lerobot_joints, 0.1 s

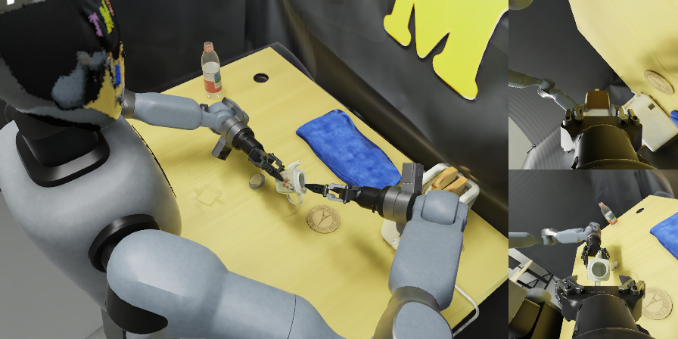R joints 11 43 -57 72 67 -30 -73, 458 -60 204, -28 87 -41, 79 -4 -61, 91. L joints 30 -43 23 -79 103 -23 -61, 431 21 164, 4 -100 2, 67 2 -74, 58. Camera -30 -500 1026, 37 53 -76, 82 -57 -1
{"right_j1.pos": 11.5, "right_j2.pos": 43.2, "right_j3.pos": -57.0, "right_j4.pos": 72.1, "right_j5.pos": 67.5, "right_j6.pos": -29.5, "right_j7.pos": -73.3, "right_grip.pos": 88, "left_j1.pos": 30.3, "left_j2.pos": -43.4, "left_j3.pos": 23.1, "left_j4.pos": -79.4, "left_j5.pos": 103.2, "left_j6.pos": -23.3, "left_j7.pos": -61.5, "left_grip.pos": 56}

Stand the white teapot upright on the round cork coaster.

{"right_j1.pos": 11.5, "right_j2.pos": 43.2, "right_j3.pos": -57.2, "right_j4.pos": 72.1, "right_j5.pos": 67.8, "right_j6.pos": -29.5, "right_j7.pos": -73.2, "right_grip.pos": 88, "left_j1.pos": 28.2, "left_j2.pos": -44.8, "left_j3.pos": 23.7, "left_j4.pos": -77.3, "left_j5.pos": 107.3, "left_j6.pos": -19.6, "left_j7.pos": -64.8, "left_grip.pos": 17}
